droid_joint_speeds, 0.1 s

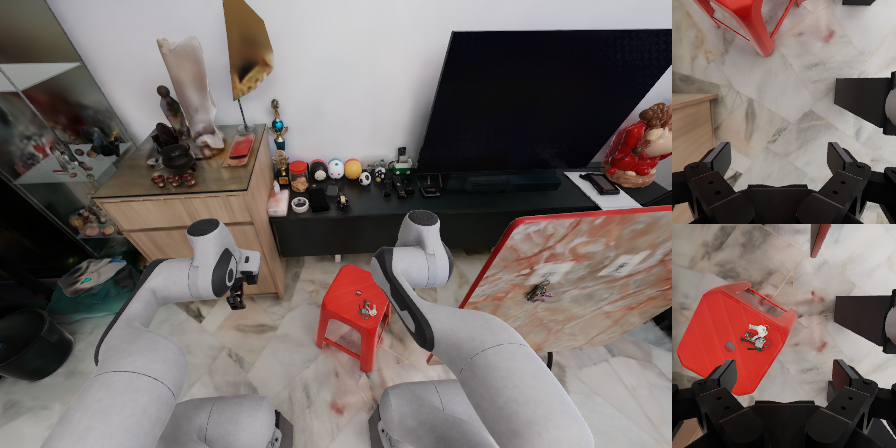R joints 0 -41 1 -153 0 112 44, 332 -248 354, 2 -1 -100, -100 -2 -2, 85. L joints 1 -41 1 -153 -1 113 46, 338 255 358, 4 -2 -100, -100 -1 -4, 85. Camera -84 -13 1101, 69 -4 -72, -6 -100 0

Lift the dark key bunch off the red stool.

[-0.01, 0.10, -0.03, 0.17, 0.10, -0.18, 0.16, 0.47, -0.15, 0.07, -0.08, -0.06, -0.06, 0.13, 0.21, 0.47]
